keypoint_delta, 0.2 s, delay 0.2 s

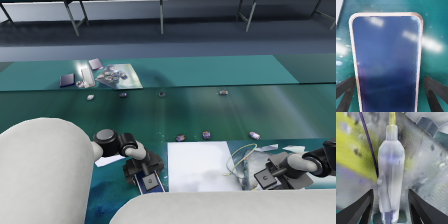R 342 552 218, 0 100 1, -31 -1 95, 43. L -92 612 260, 8 98 -19, -90 -1 -43, 89. Base. Camera 630, -1 71 70, 100 2 0

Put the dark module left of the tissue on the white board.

R495466504507499484497500511 L486470500511498483514495497 B500500500
